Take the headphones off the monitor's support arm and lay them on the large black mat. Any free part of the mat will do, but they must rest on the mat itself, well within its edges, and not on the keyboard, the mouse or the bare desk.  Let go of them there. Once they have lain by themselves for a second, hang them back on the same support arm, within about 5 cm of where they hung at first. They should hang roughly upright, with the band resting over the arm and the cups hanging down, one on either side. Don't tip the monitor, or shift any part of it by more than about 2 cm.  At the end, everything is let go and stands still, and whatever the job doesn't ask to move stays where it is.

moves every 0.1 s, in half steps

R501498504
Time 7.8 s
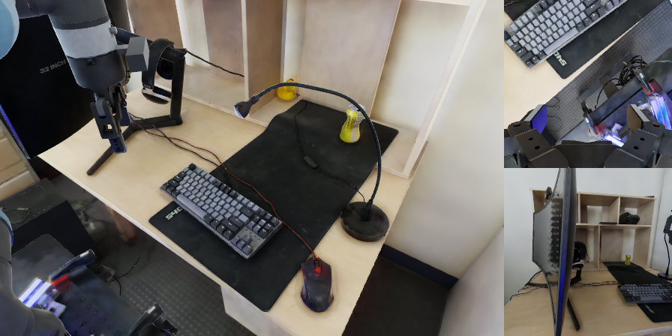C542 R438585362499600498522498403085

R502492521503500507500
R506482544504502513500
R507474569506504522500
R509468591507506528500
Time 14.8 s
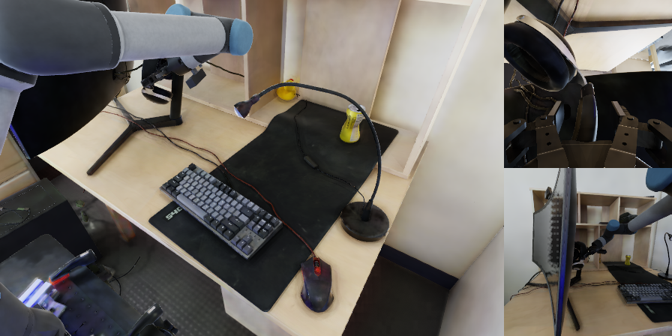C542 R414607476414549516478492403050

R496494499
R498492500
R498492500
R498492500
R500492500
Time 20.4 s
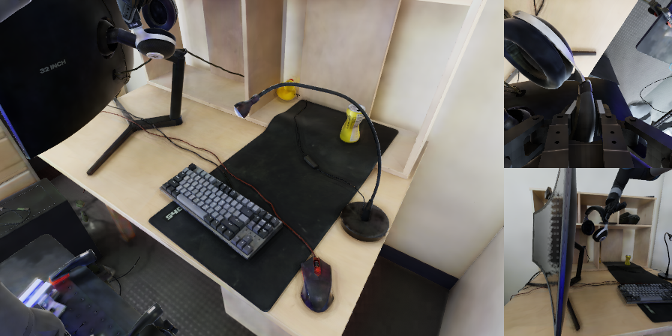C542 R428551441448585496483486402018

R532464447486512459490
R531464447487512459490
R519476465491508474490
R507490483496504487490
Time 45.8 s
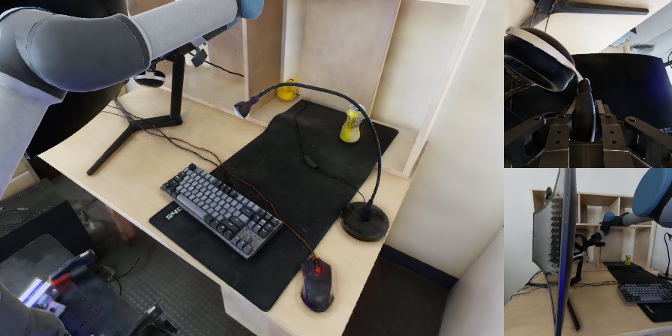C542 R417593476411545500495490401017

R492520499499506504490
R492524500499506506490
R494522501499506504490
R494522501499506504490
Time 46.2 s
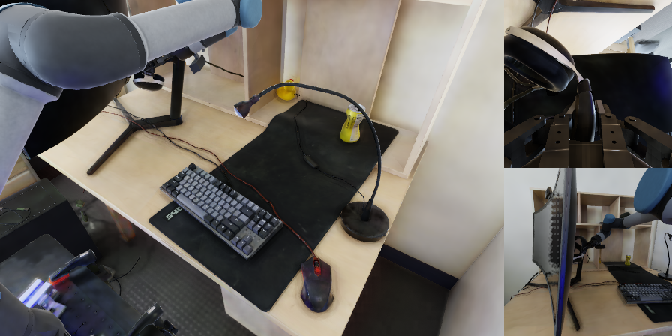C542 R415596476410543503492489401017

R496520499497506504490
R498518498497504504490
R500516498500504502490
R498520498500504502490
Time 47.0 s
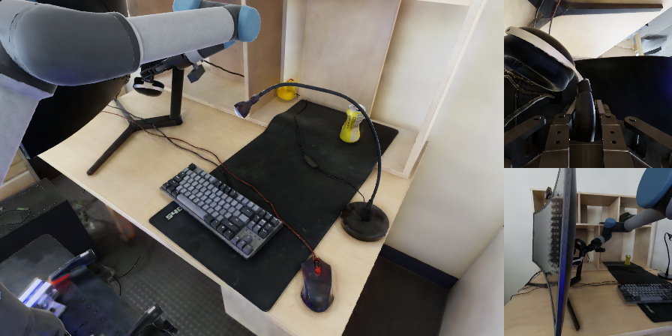C542 R414601476409540507488489401017

R500512498
R502514498498502500490
R504512499
R504514499498504500490
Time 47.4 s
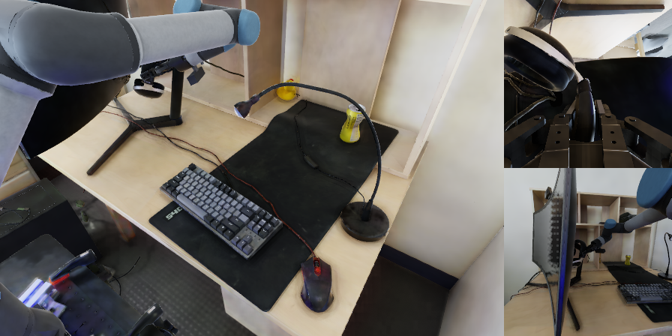C542 R413603476409540507487489401017

R502510498
R502510498
R504508499498502500490
R504508499
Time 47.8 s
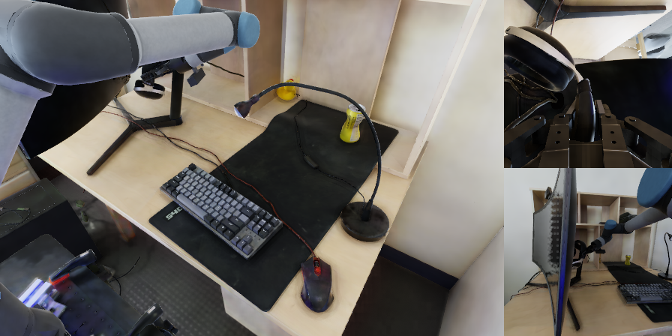C542 R413604477409541508486489402017

R502508498
R502506498498502500490
R502508498
R502508498
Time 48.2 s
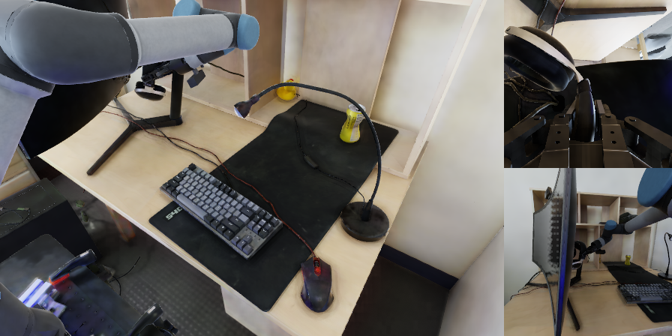C542 R413605477409541509485488402017

R500508498498502500490
R500508498
R500508498498504500490
R500506498
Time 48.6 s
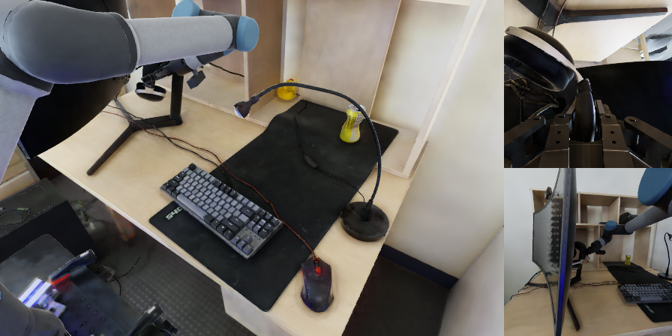C542 R413606477410541510484488402017

R500506498
R500506498
R500506498
R500504498
R501504496
R501504496
R501504496
R502504498
R502504498
R500504498498500500537
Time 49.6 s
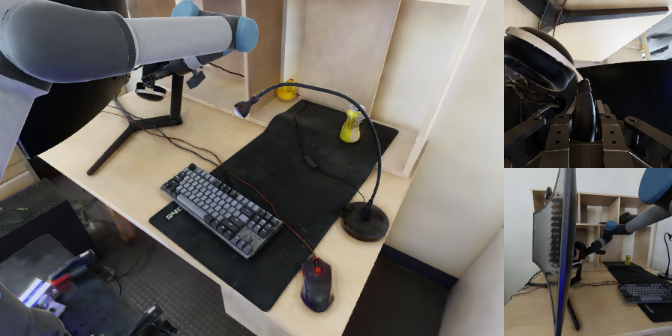C542 R413606477410541510483487402017

R500506498500500500537
R500504498500500500537
R502502498500500500527
R502502500498500500515
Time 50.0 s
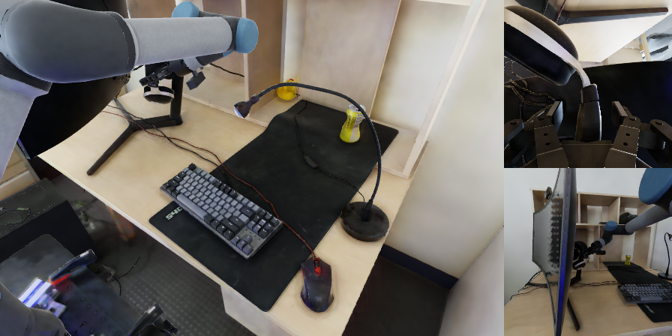C542 R413606476410542510483487402054

hold
hold
hold
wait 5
R516488499
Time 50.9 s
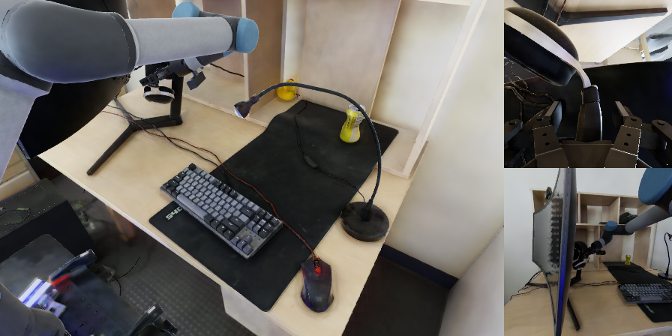C542 R414606476410542510483487402055

R533478496
R554466494
R561462491
R567450490502502498510
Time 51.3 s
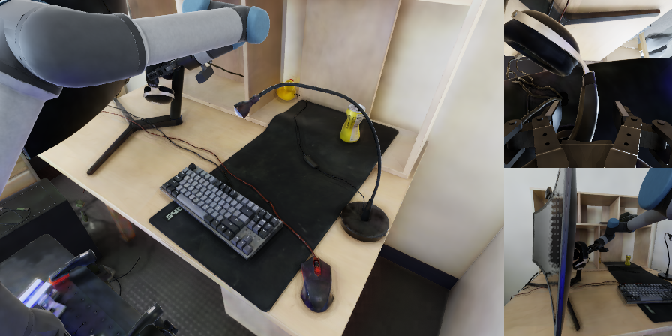C542 R422600475410542510483487402056

R565442488503504494510
R566436486506504491518
R566434484504504489510
R566430484506504489519
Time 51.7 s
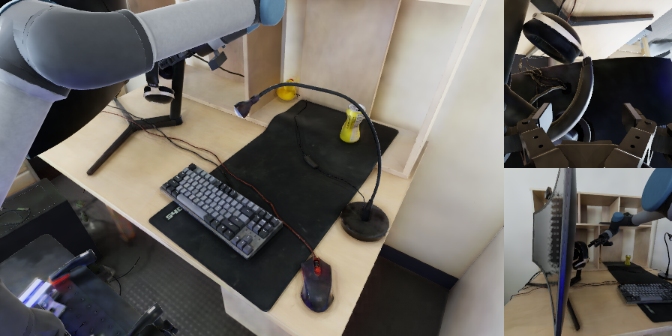C542 R434590473412546513480490402075

R566428484504506489510
R541450489503504493510
R520472494
R500490498
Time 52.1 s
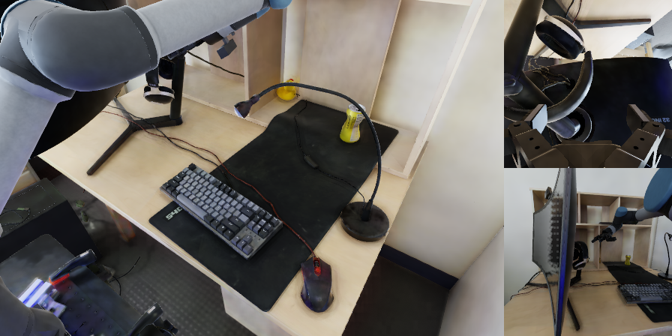C542 R441584472414549516478492403085

R500490498
R498492498
R498492498
R500494498
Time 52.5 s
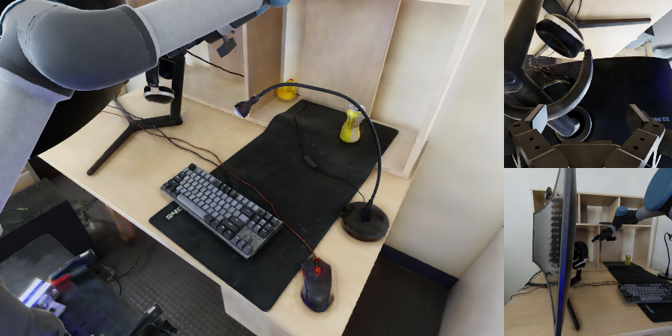C542 R441583472414549516478492403085

hold
hold
hold
hold
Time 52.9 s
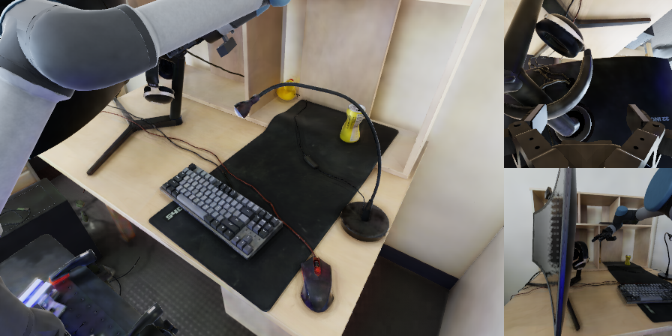C542 R441583472414549516478492403085

hold
hold
hold
hold
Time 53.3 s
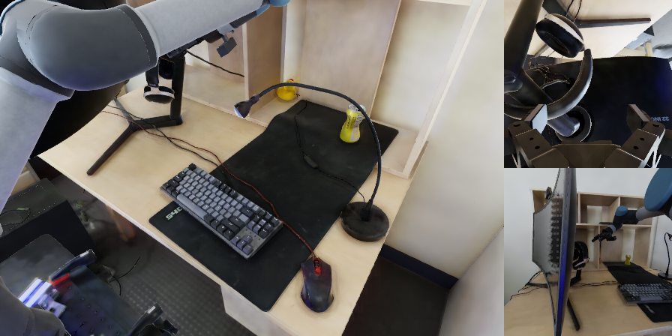C542 R441583472414549516478492403085

hold
hold
hold
hold
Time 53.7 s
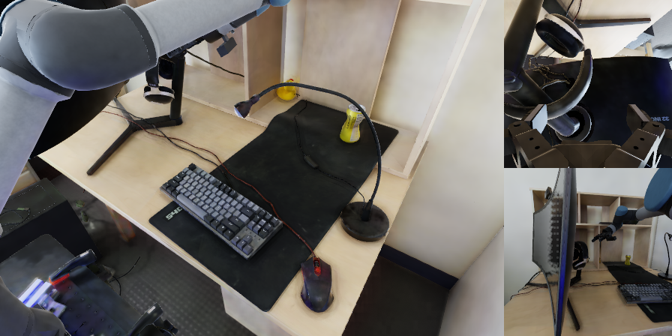C542 R441583472414549516478492403085

done
